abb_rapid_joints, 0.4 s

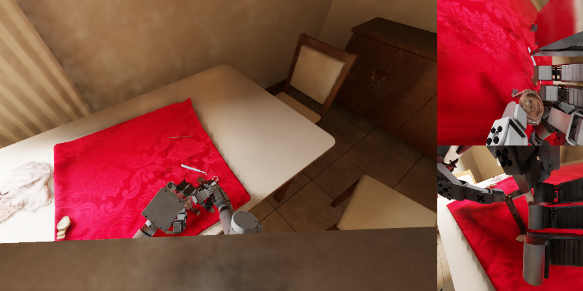R joints -104 123 -147 61 92 52 139, 347 103 68, -13 95 -29, -59 16 79, 0, tips -62 -85 119, -59 -91 114, -31 -92 93, -6 -90 64. L joints -59 -109 -103 74 -118 -75 -13, 338 134 72, 27 -17 -95, 94 -19 30, 30, tips -56 88 123, -63 132 123, -33 139 122, -11 105 32. Torso joints 112. Base. Camera 55 3 769, 62 -1 -78, -3 -100 -2
T_ROB_R: MoveAbsJ [-104.5,122.9,-147.4,61.4,91.6,51.9,138.7], vmax, fine, tool0;
T_ROB_R: g_MoveTo 0.0;
T_ROB_R: Set_thumb [-61.7,-84.7,118.7];
T_ROB_R: Set_index [-58.6,-90.6,114.1];
T_ROB_R: Set_middle [-31.4,-92.1,92.8];
T_ROB_R: Set_ring [-5.8,-90.1,63.5];
T_ROB_L: MoveAbsJ [-58.6,-109.0,-103.3,74.4,-117.6,-75.1,-13.1], vmax, fine, tool0;
T_ROB_L: g_MoveTo 29.9;
T_ROB_L: Set_thumb [-56.3,88.3,122.8];
T_ROB_L: Set_index [-63.1,131.9,123.1];
T_ROB_L: Set_middle [-33.1,138.8,122.1];
T_ROB_L: Set_ring [-11.1,105.0,32.4];
Set_torso [111.7];
Set_base [0.0,0.0,0.0];

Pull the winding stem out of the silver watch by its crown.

T_ROB_R: MoveAbsJ [-104.5,122.4,-147.4,62.6,92.6,51.7,137.7], vmax, fine, tool0;
T_ROB_R: Set_ring [-5.7,-90.2,63.9];
T_ROB_L: g_MoveTo 28.3;
T_ROB_L: Set_thumb [-56.2,87.6,123.5];
T_ROB_L: Set_index [-62.9,131.4,122.9];
T_ROB_L: Set_ring [-11.2,105.0,32.3];
Set_base [-0.1,-0.3,0.0];
